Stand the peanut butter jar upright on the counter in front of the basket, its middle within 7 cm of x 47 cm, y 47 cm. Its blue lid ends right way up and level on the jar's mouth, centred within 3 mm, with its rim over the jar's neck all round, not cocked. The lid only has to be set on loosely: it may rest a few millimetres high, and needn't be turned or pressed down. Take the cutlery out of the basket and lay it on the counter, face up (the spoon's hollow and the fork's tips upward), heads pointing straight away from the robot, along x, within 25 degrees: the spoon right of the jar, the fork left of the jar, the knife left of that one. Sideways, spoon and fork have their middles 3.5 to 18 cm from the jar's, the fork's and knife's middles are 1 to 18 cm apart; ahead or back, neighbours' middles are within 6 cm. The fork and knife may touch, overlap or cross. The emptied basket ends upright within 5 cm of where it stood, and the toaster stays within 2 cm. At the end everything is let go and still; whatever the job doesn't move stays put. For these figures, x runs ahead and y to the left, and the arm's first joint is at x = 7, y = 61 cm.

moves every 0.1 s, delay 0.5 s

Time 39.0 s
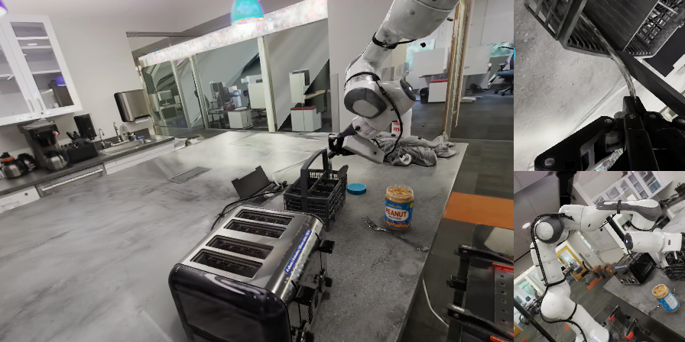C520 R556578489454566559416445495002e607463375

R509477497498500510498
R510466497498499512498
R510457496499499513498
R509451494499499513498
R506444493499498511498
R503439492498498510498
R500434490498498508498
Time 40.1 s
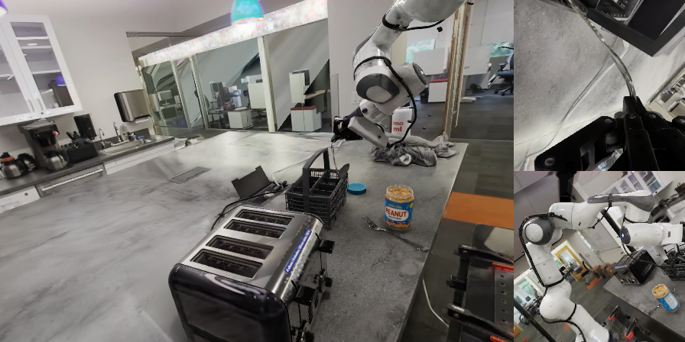C520 R561563494448560561423437496002e613458371

R502478481497499502498
R502497481496499501498
R502506483495499501498
R501507485496499501498
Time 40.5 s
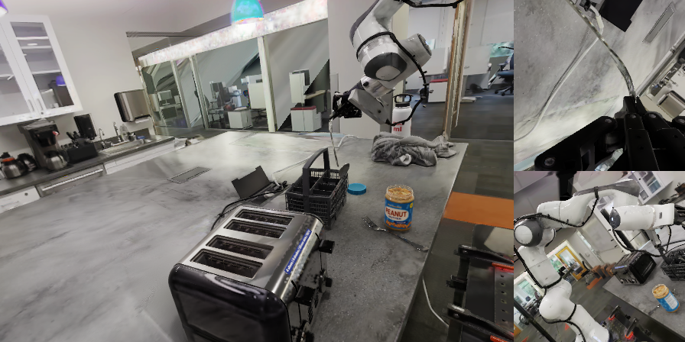C520 R561542497445557561426433495002e618453364

R500505486496499501498
R500502488497499501498
R500499491
R500498494
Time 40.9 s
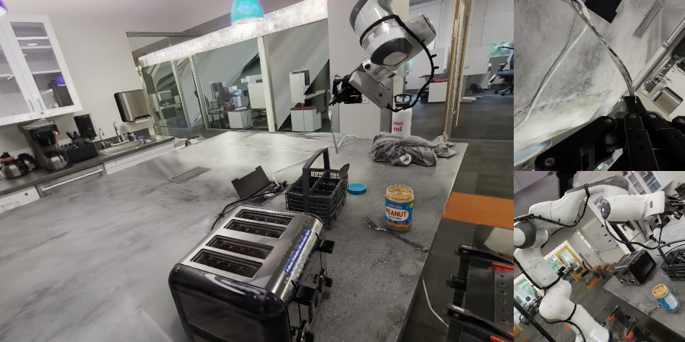C520 R561532496444556561427432494002e621450358

R500498497
hold
hold
R498501502
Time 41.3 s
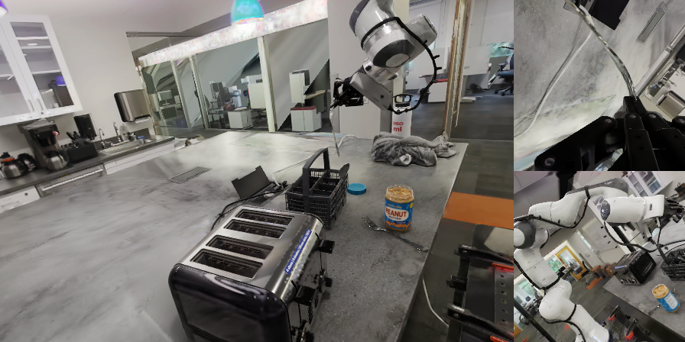C520 R561534493444558559427432496002e621450358

R498501502
R499501502
R499501502
R499501502
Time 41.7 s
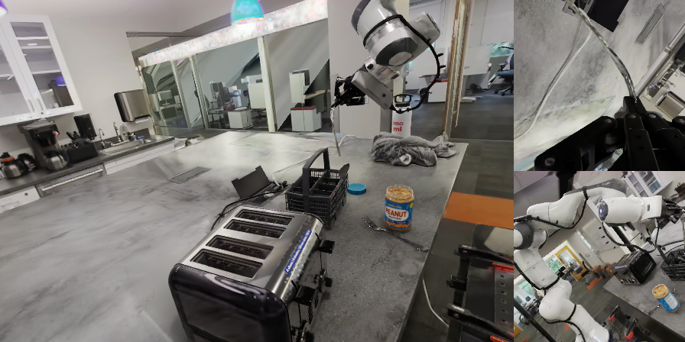C520 R561534492443558559427432496002e622449356

R499501502
R499501502
R499501502
R499501502
R499501502
R499501502
R499500502
R499500502
R499499502
R499499502
R492503489497499499498
R484507476493498498498
